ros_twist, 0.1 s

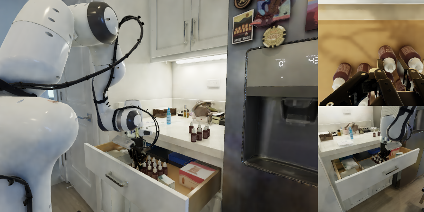R 547 28 -133, 8 -4 -100, 39 92 0, 26. Camera -183 -369 278, 93 36 -12, 36 -93 0

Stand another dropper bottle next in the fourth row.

twist: {linear: {x: -0.010, y: -0.002, z: 0.020}, angular: {x: 0.00, y: 0.00, z: 0.00}}
gripper: {position: 0.030}
